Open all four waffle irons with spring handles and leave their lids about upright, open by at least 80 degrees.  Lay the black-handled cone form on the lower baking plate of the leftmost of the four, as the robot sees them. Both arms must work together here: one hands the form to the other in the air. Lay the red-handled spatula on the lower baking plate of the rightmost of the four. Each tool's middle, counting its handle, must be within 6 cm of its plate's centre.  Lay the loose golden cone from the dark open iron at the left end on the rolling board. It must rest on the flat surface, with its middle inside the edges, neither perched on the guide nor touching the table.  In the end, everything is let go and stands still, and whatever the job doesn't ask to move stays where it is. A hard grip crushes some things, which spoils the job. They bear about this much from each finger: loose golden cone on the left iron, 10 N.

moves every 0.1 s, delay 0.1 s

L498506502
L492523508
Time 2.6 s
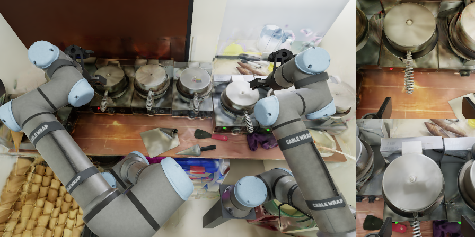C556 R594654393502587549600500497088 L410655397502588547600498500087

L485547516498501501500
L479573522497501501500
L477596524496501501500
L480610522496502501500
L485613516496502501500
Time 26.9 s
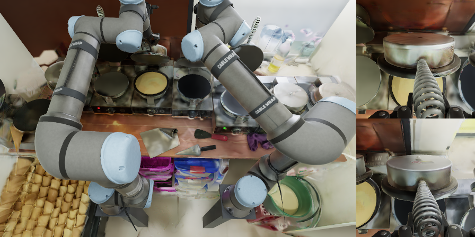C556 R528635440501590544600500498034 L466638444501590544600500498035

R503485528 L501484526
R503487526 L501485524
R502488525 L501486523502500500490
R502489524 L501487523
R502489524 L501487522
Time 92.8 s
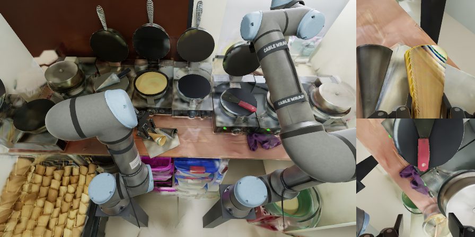C556 R604649402522596484559500581062 L470748383561570463448500414037

L502513499
L502509499500500500521
L501506500500500500521
L501504500500500500521
L501502500500500500521
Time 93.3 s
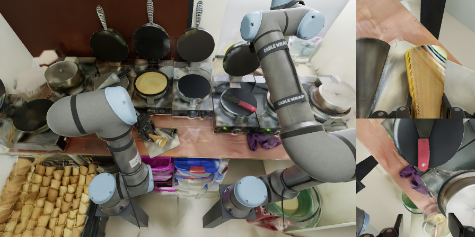C556 R604649402522596484559500581062 L471752382561570463448500415049

L501501500500500500509
hold
L500488500
L500475500
L496458503
L491444507
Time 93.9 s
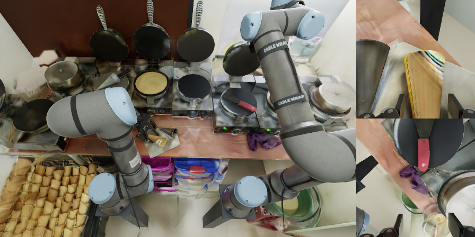C556 R604649402522596484559500581062 L471749382561569462448499415058

L487435509
L484430510
L483428511
L482427511
L486444508
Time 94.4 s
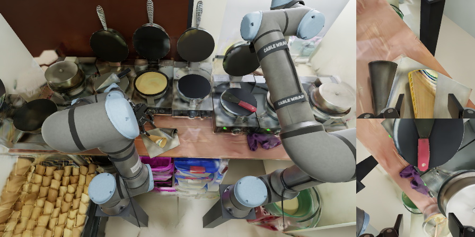C556 R604649402522596484559500581062 L467729385561569462448499415058

L490461506
L494477503
L497488502
L498494501
L499496501
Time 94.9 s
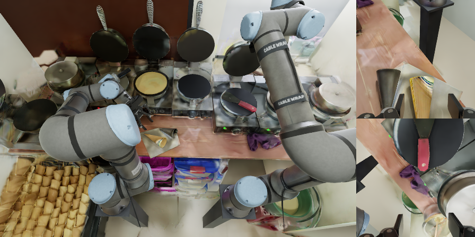C556 R604649402522596484559500581062 L465720386561569462448499415058

L499498501
hold
hold
hold
hold
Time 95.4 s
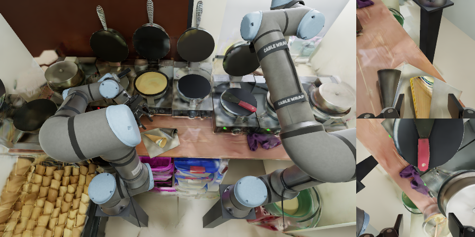C556 R604649402522596484559500581062 L464719386561570462448500415058

hold
hold
hold
hold
hold
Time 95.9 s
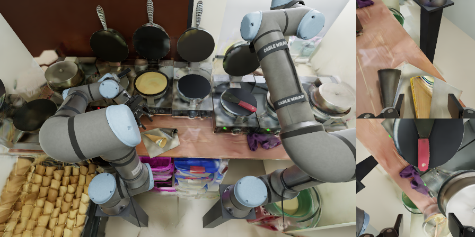C556 R604649402522596484559500581062 L464719386561570463448500415058

hold
hold
hold
hold
hold
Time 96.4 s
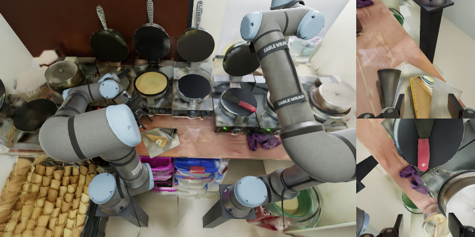C556 R604649402522596484559500581062 L464720386561570463448500415058

done
